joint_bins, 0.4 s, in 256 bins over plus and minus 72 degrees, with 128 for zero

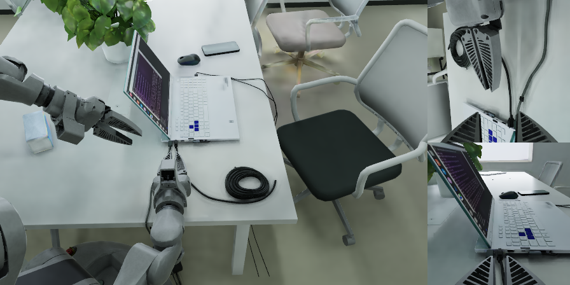R joints -78 -17 -4 -114 5 -8 32, 478 -45 80, 72 64 -27, 66 -75 0, 11. L joints -68 60 159 -158 8 50 -5, 413 43 167, 55 -46 -70, -47 53 -71, 39. Camera 23 -557 869, 53 42 -73, 62 -79 0

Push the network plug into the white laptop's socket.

127 128 128 127 128 128 128 22 128 128 128 128 128 128 128 85
